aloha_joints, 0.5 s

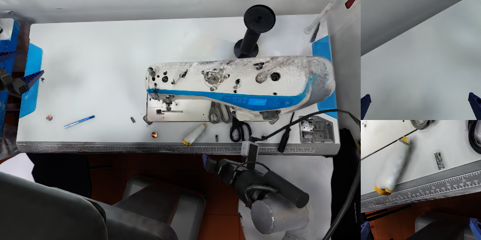R joints 24 -44 -4 -132 -69 66 -76, 219 -212 79, 34 51 -79, 3 -85 -53, 103. L joints 21 41 41 -118 85 64 128, 346 416 220, 77 -30 -57, -37 -93 0, 103. Camera 208 -150 843, 13 12 -98, 26 -96 -8
[0.363, 0.715, 0.715, -2.052, 1.486, 1.113, 2.226, 1.00, 0.415, -0.769, -0.076, -2.299, -1.198, 1.145, -1.327, 1.00]

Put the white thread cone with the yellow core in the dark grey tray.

[0.363, 0.715, 0.715, -2.052, 1.486, 1.113, 2.226, 1.00, 0.170, -0.743, 0.224, -2.349, -0.881, 1.316, -0.822, 1.00]
